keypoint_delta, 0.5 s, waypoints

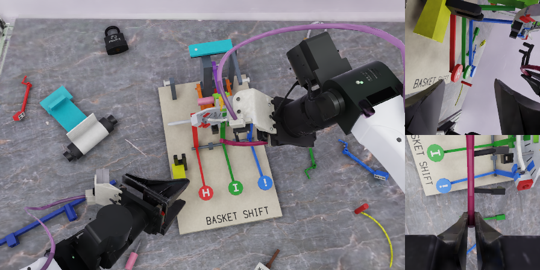R 126 659 299, -49 87 10, -3 -13 99, 8. L -54 755 228, 49 40 77, 17 -91 37, 60. Camera 868, -1 91 42, 100 1 0

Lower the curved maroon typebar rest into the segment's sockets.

R472504526501496474496502459 L499501500500501498501494503
